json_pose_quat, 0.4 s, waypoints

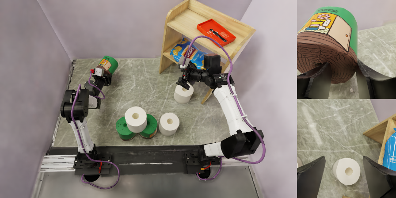R 357 -168 314, 52 70 -49, 85 -38 35, 69. L 525 252 139, 94 -34 8, -34 -94 2, 40. Camera -164 27 976, 51 -4 -86, -3 -100 2
{"right": {"position": [0.357, -0.168, 0.314], "rotation": [0.131, -0.672, -0.540, -0.489], "gripper": 0.069}, "left": {"position": [0.525, 0.252, 0.139], "rotation": [0.135, 0.670, -0.111, 0.722], "gripper": 0.040}}

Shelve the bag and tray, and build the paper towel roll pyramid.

{"right": {"position": [0.333, -0.150, 0.327], "rotation": [0.242, -0.629, -0.522, -0.523]}, "left": {"position": [0.485, 0.224, 0.195], "rotation": [0.201, 0.635, -0.169, 0.727], "gripper": 0.022}}
